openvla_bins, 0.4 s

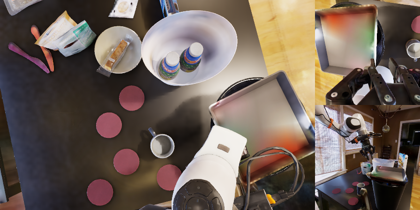R 149 113 756, 29 -7 96, -88 38 29, 29. Camera 1153, 3 -8 -100

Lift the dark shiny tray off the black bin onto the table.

128 128 129 128 128 128 89
